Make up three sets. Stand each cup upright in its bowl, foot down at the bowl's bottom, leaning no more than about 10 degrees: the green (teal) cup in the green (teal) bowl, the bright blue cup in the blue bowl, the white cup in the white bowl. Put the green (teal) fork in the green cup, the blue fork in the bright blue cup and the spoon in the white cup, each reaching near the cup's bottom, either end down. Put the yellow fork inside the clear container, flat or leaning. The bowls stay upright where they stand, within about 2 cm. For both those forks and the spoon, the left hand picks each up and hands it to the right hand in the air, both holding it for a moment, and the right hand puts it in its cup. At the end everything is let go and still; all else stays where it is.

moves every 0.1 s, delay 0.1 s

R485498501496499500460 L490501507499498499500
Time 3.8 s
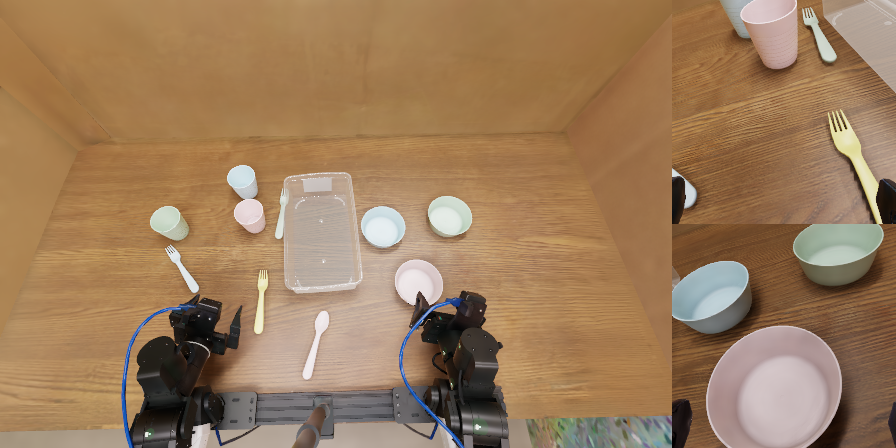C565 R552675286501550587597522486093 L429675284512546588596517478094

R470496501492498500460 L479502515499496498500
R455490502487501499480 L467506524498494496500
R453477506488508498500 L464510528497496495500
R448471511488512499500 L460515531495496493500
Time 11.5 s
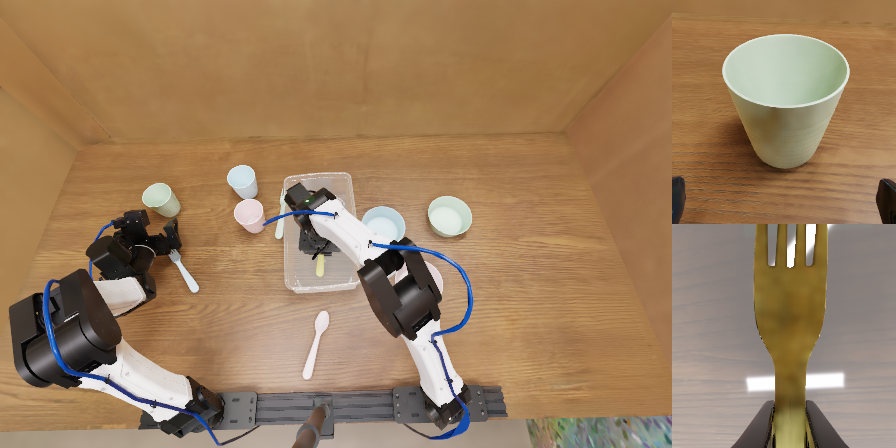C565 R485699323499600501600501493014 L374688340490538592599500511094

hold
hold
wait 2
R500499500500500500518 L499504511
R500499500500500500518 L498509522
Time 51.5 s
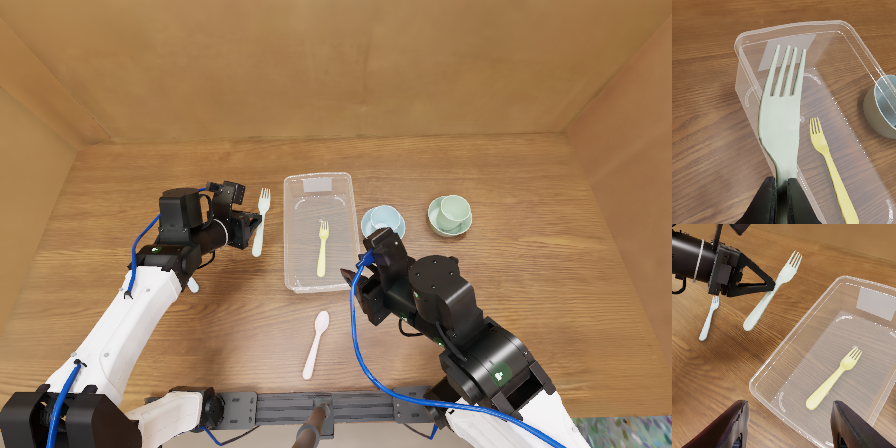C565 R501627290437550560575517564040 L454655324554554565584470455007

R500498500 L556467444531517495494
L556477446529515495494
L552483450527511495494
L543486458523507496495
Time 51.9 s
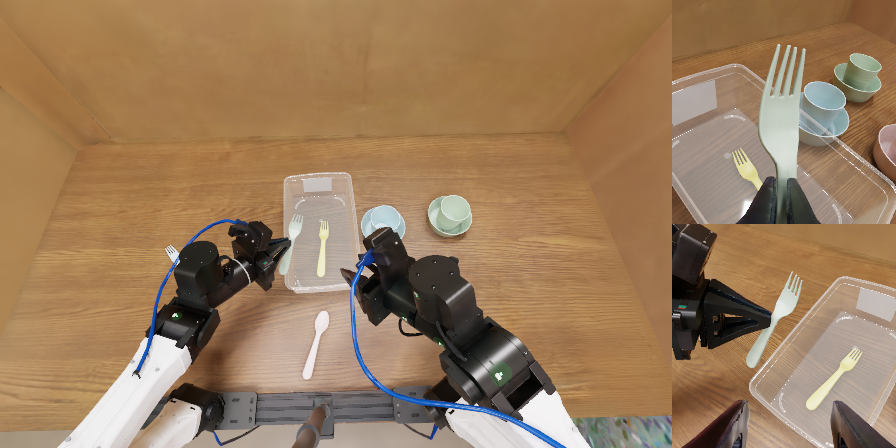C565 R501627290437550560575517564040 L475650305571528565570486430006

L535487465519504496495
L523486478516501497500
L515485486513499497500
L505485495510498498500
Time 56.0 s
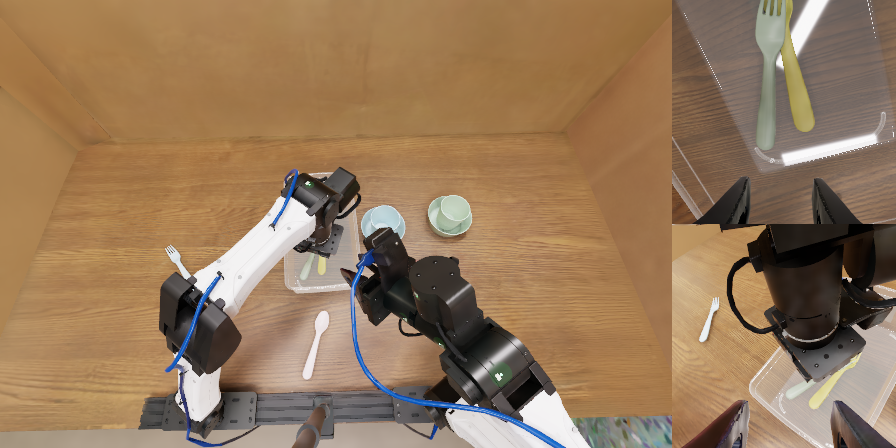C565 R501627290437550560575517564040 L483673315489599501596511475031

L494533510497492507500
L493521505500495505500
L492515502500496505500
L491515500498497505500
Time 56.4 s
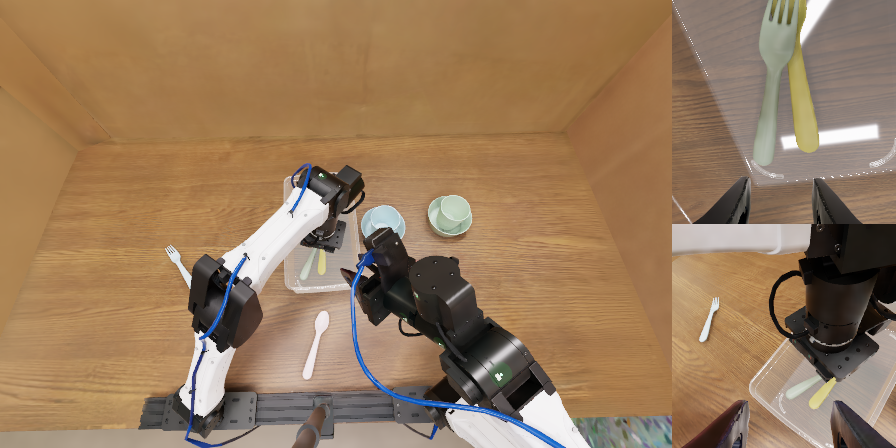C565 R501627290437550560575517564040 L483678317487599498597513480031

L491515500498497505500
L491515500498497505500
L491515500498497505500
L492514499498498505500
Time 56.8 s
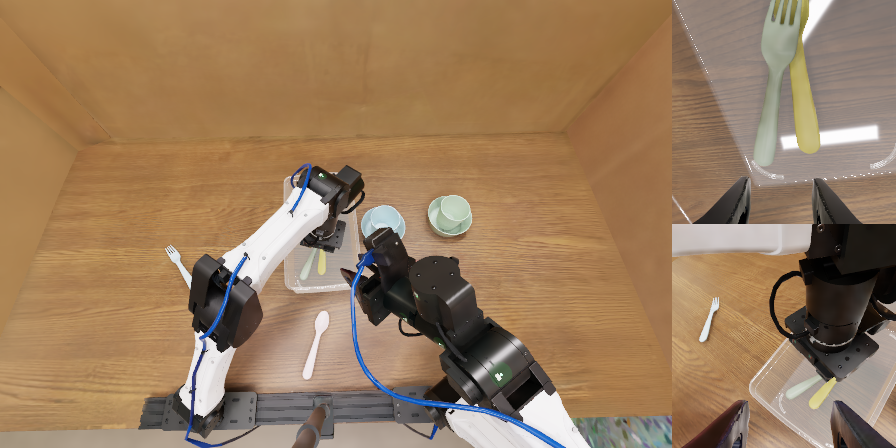C565 R501627290437550560575517564040 L482679317486599498597514481031

L494511499499499504500
L497505500
hold
hold
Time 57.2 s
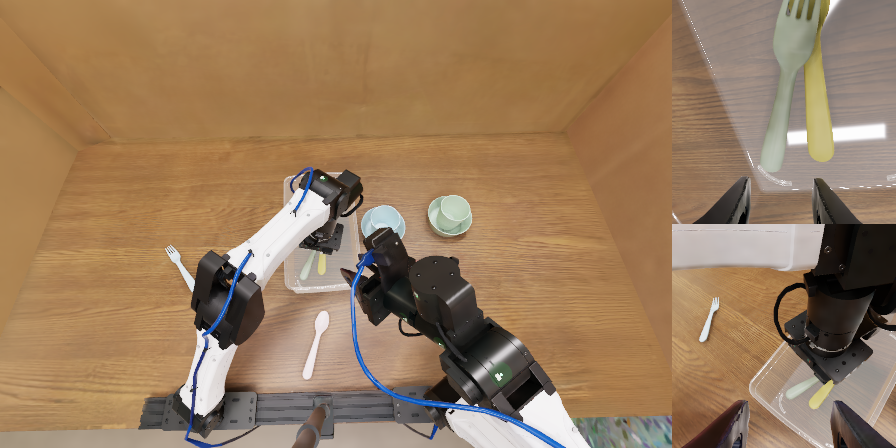C565 R501627290437550560575517564040 L481681317482598496597517482031

hold
hold
L497512499499501500494
L493523499498503501494
L491526497498503502500
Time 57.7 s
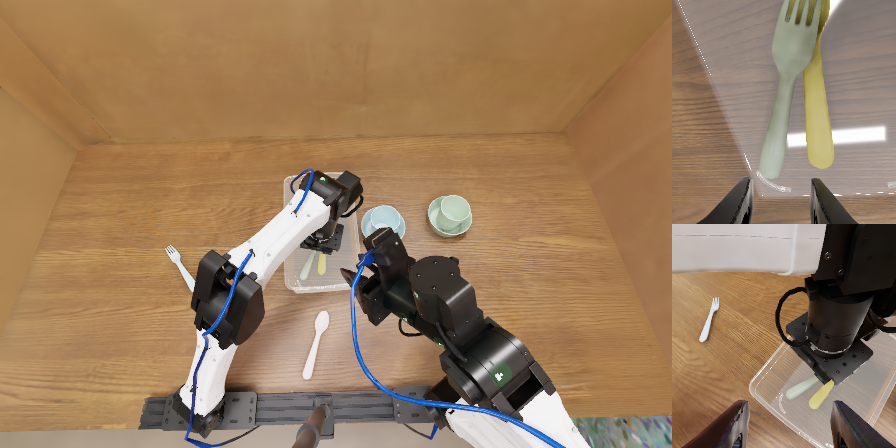C565 R501627290437550560575517564040 L480685317482598496597517482025

L491522497498504502500
L493518498499504501500
L495516498499503501500
L496509499
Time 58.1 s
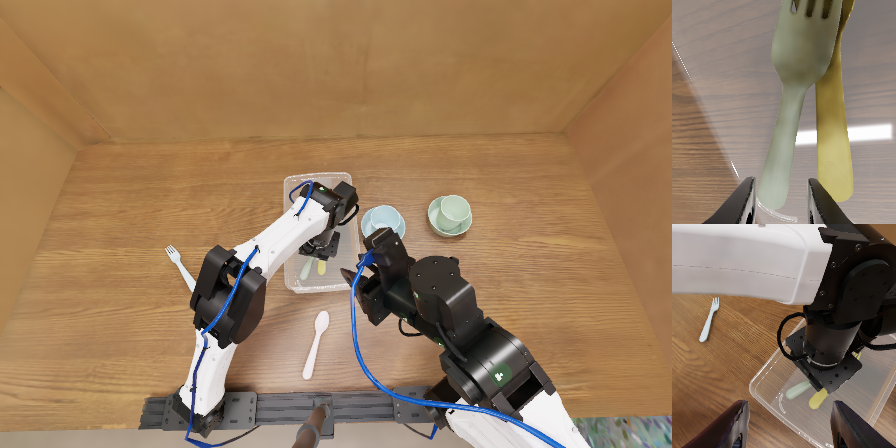C565 R501627290437550560575517564040 L478693316480598496596518481025

L498503499
hold
hold
L498506500
L497510500
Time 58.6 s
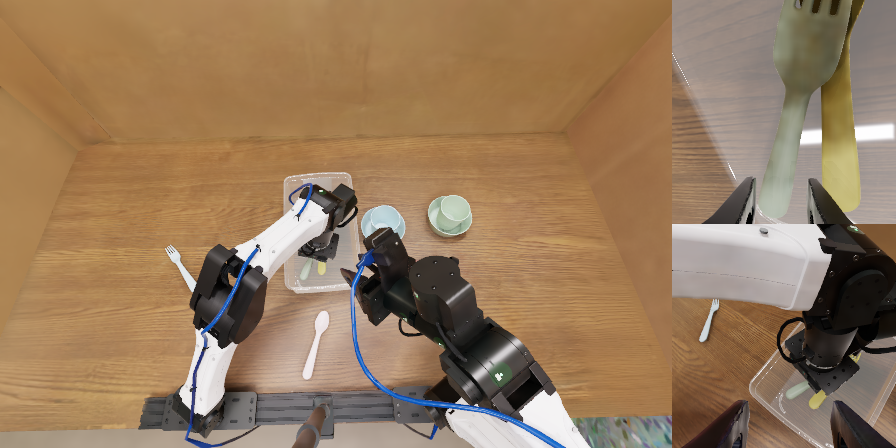C565 R501627290437550560575517564040 L478694316480598496596519480025

L496513499
L496514499
L497513499
L497512498
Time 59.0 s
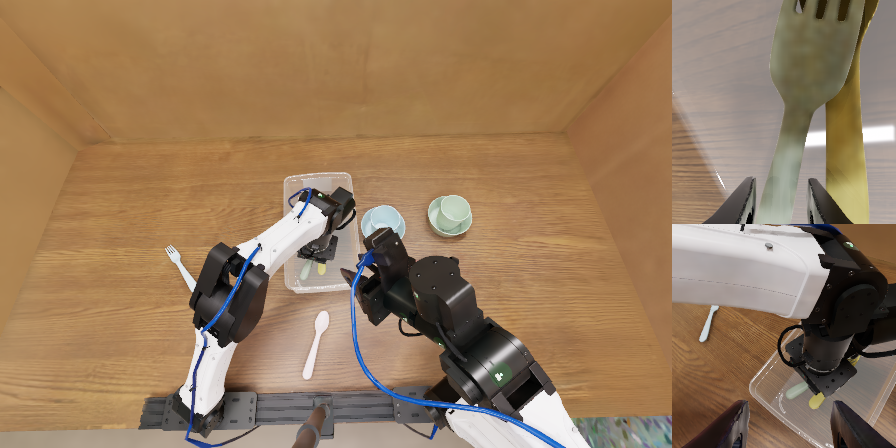C565 R501627290437550560575517564040 L477699316480598496596519480025

L498507499
L499503499
L499503499499502500475
L499504499499502500475
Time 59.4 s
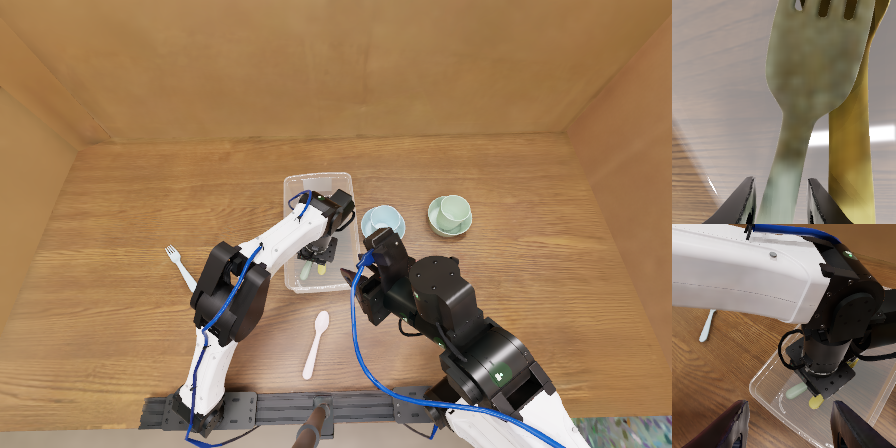C565 R501627290437550560575517564040 L477700316480598496596519480015

L499503499499501500486
L499503499499501500486
L499503499499501500486
L499503499
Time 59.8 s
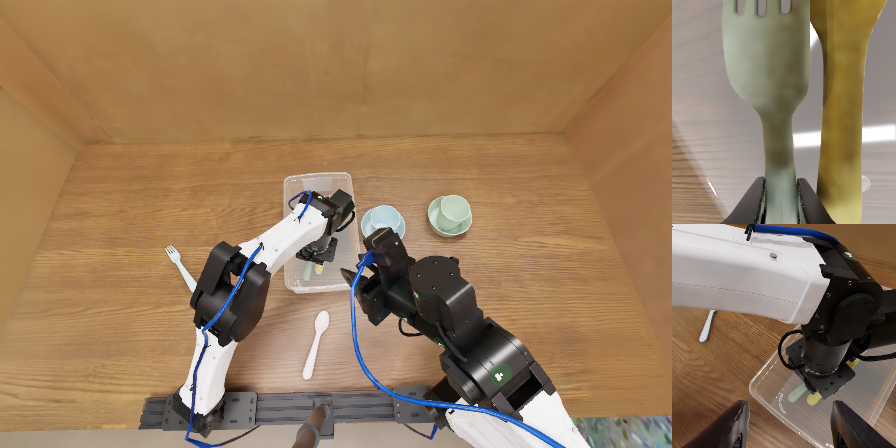C565 R501627290437550560575517564040 L477700316480598496596519479015

L499503499
L499503499
L499503499
L499502499
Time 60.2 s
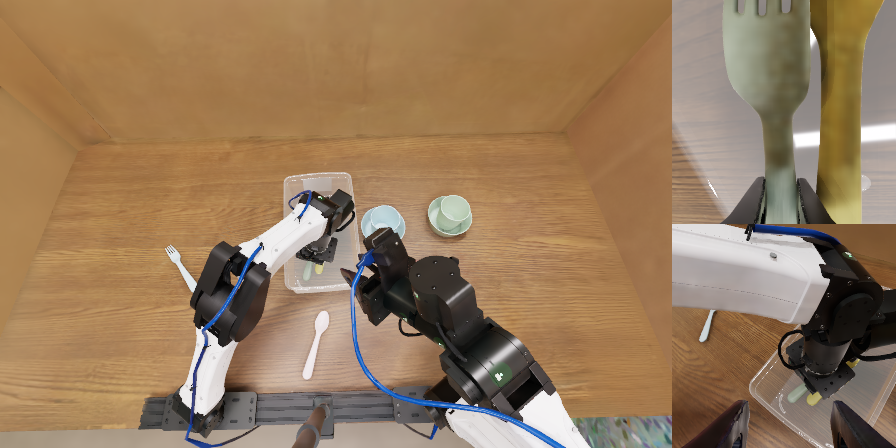C565 R501627290437550560575517564040 L477700316480598496596518478015

L499502498
L499502499
L499502499
L499502499
L499502499
L499502499
L499502499
L499502499
L499502499
L501494499
L502486499
L504480500
L507474504
L511476508504500497490
L510481508504500497490
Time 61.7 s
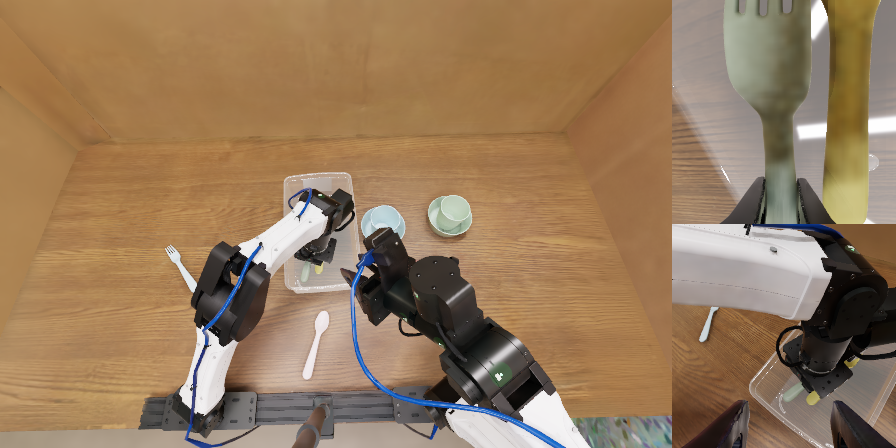C565 R501627290437550560575517564040 L476697316478597494595520478015

L508485505503500498490
L509485505503500498490
L509486505503500497490
L508487505503500497490
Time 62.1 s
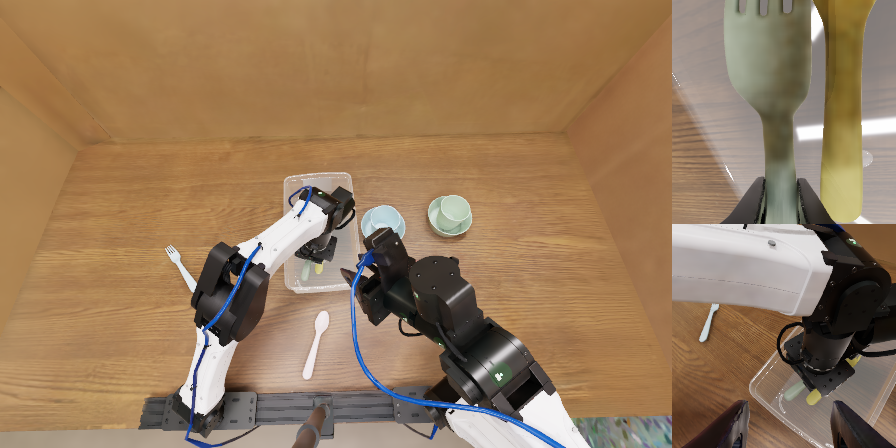C565 R501627290437550560575517564040 L477696316479598494596520478015

L506489504503499498490
L505491502
L504493501
L502494501
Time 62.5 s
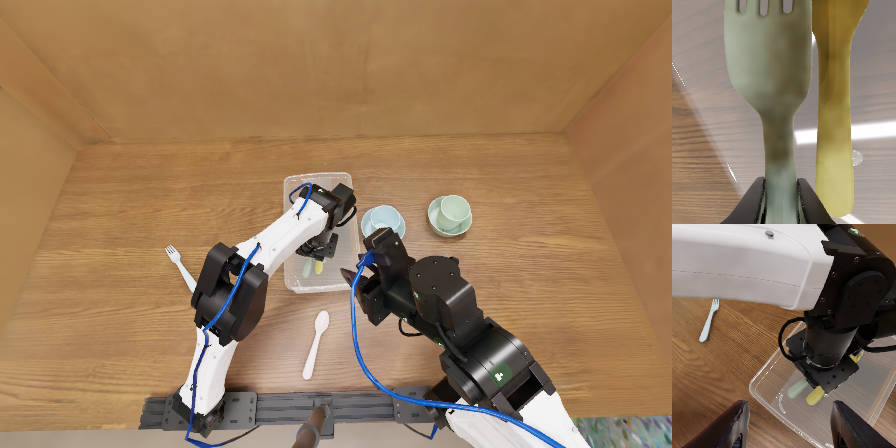C565 R501627290437550560575517564040 L477695317480598495596519479015

L502495500
L502495500
L502496500
L502496500
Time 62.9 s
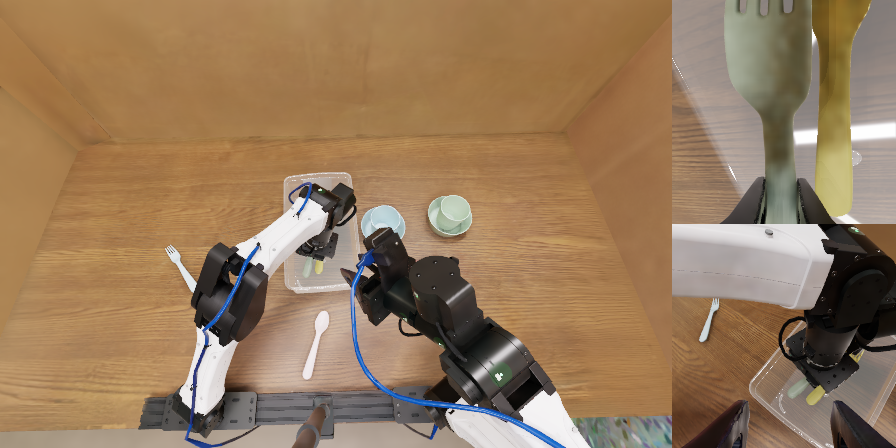C565 R501627290437550560575517564040 L477695317480598495596519480015

L502496500
L501496500
L501496500
L501498500
hold
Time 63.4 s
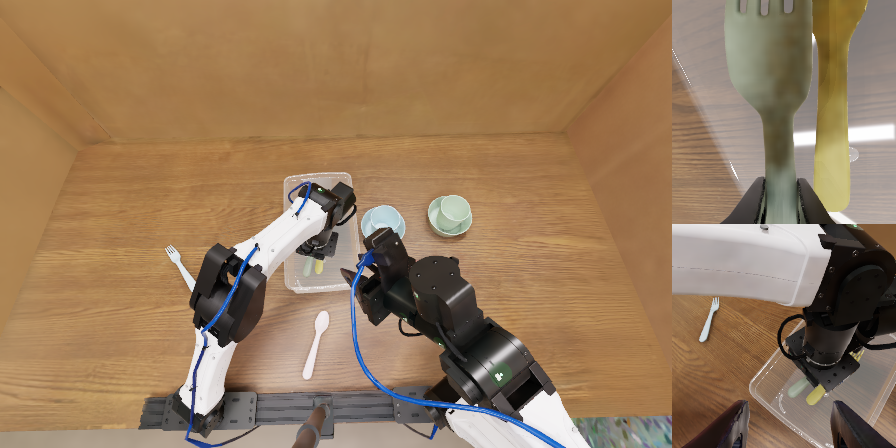C565 R501627290437550560575517564040 L478693317480598496596518480015

hold
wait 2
L500490500504504496490
L500479501510508492490
R500505491496500503500 L499462498517514487490
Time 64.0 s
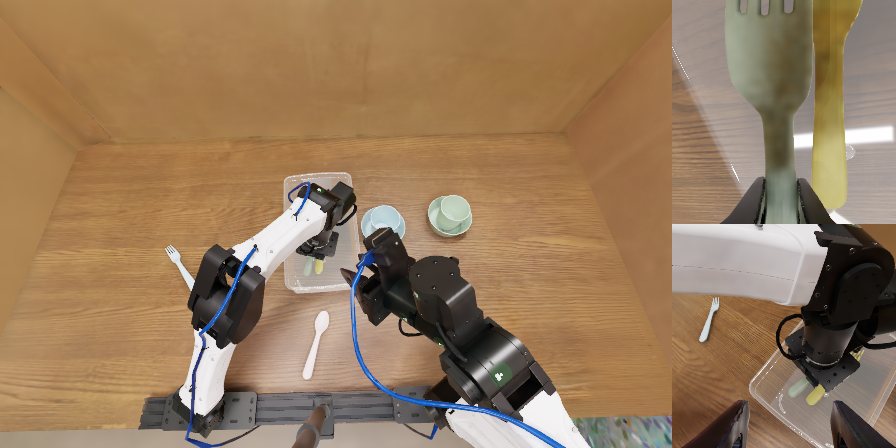C565 R501627290437550560575517564040 L478691318484599502597516479015

R500510482493500507500 L498451496521519484490
R494516482491500510500 L498449489523523482490
R486518486490499511500 L498452484523525482490
R483515495492499508500 L499461472523526483490
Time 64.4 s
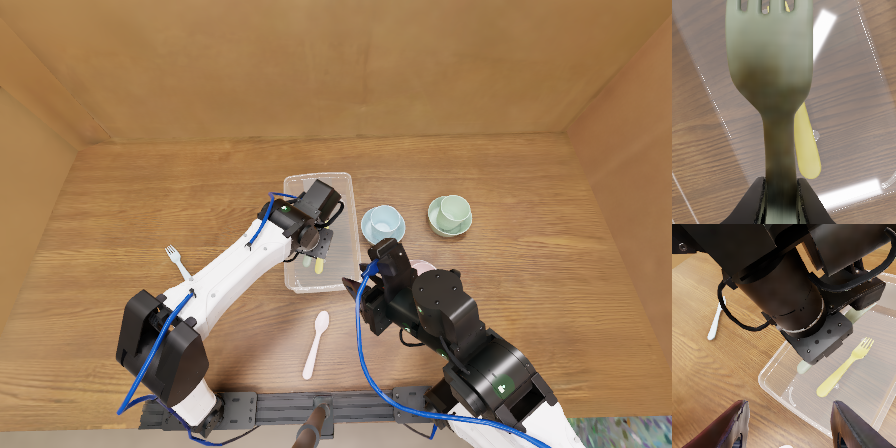C565 R501630286434547559574525563040 L480670317512593535593502464015

R485514500493499505500 L502467464523526484490
R490508502496500503500 L504474455523526484490
R494506500497500501500 L506478452523525484490
R496503499 L509488451521524486490
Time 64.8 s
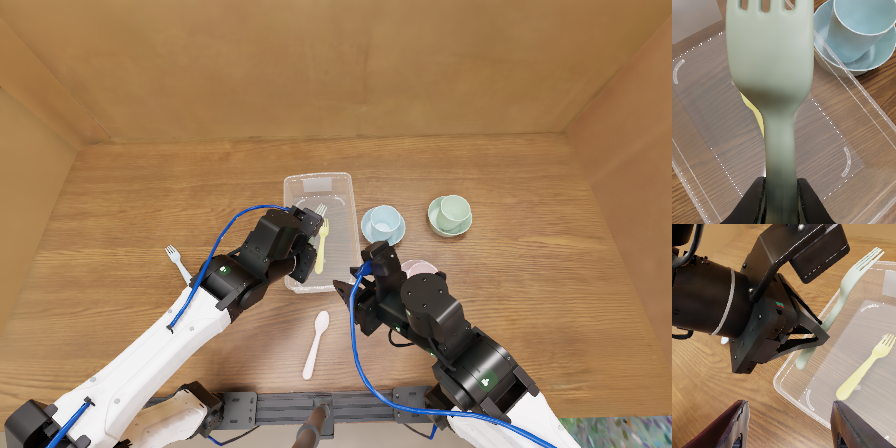C565 R497633286432547556572530562040 L480654306543570557582496443015

R497501500 L510495454518522488490
R497501500 L509506464512517493490
R497501500 L507512473508513496490
R498501500 L505515485503509500490
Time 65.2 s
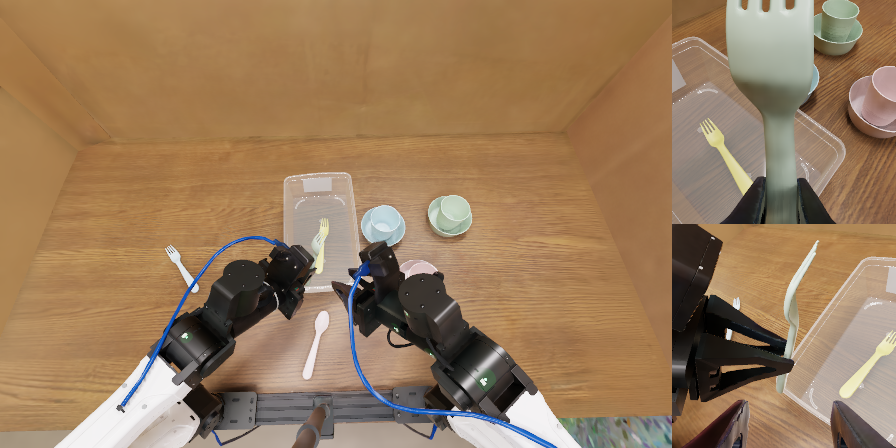C565 R497634286432547556572531562040 L483648294563549560570498429015

L503516492500505502490
L502514497499504503490
L502514498499503503490
L501514499499502503490
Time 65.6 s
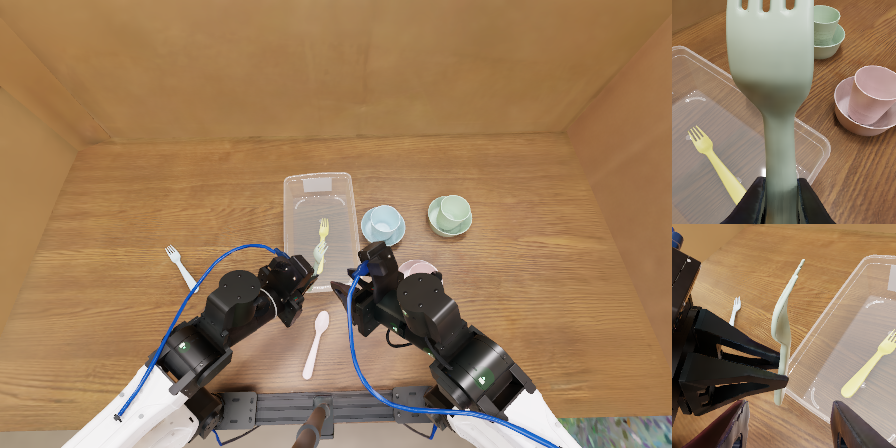C565 R497634286432547556572531562040 L484649292565548558568498426015

L500514499499502503490
L500512500499501503490
L501509500
L501505501
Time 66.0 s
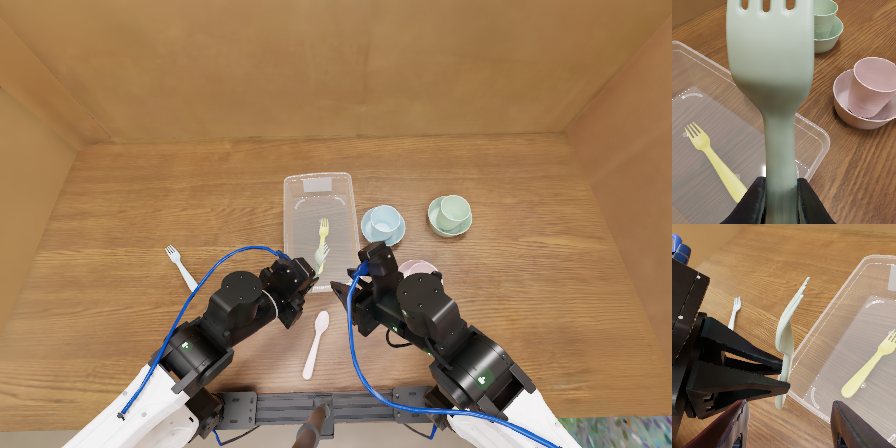C565 R497634286432547556572531562040 L484651292565550557567499425015

L500503500
hold
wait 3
R490506508
R479513517
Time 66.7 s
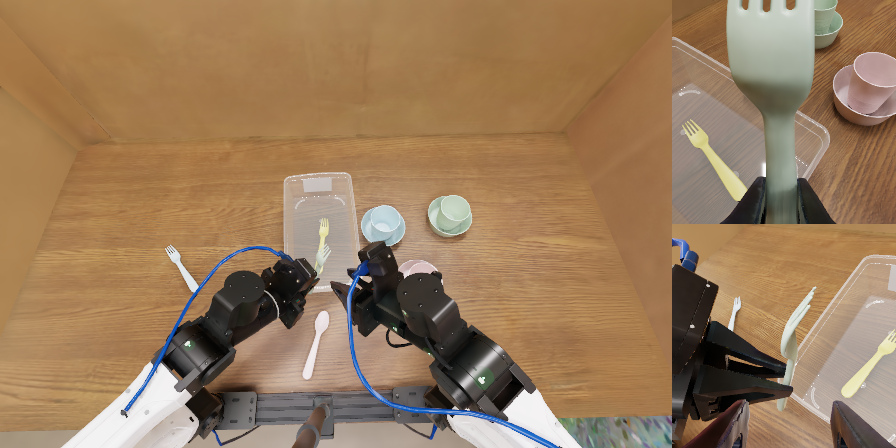C565 R495633287431546556571531563040 L484652291565551557566499425015

R475523521
R477529521497501497500
R484523517498502498500
R488515513
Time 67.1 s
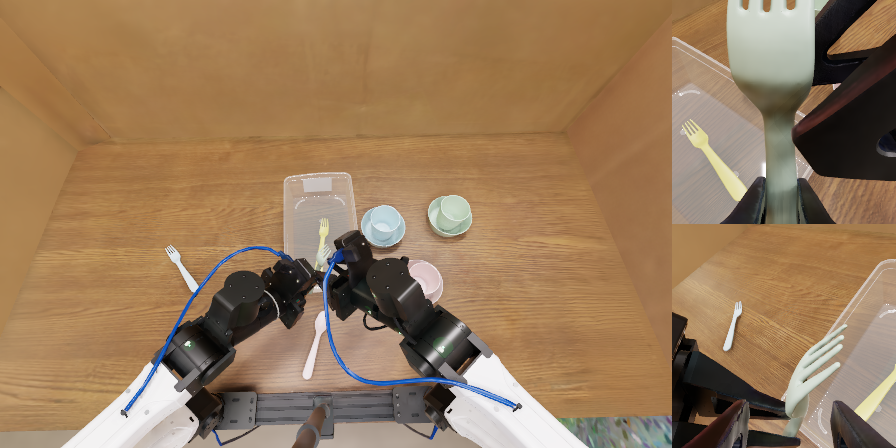C565 R486640294430547554571532563040 L484652291565551557566499425015

R495509507
R499507503
R500503500
R501503500
